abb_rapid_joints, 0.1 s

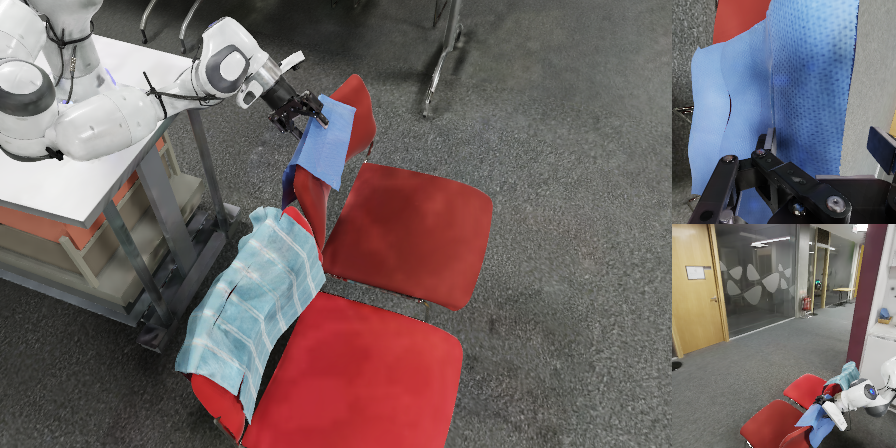R joints 105 -96 -113 -141 -154 112 166, 545 133 758, 67 2 -74, 73 9 67, 82. Camera 938 -782 1705, -21 56 -80, 94 35 0
MoveAbsJ [104.9,-96.1,-113.4,-141.1,-154.4,112.1,166.0], vmax, fine, tool0;
g_MoveTo 81.8;

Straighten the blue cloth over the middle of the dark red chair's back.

MoveAbsJ [103.5,-96.6,-114.0,-142.5,-156.4,111.6,166.0], vmax, fine, tool0;
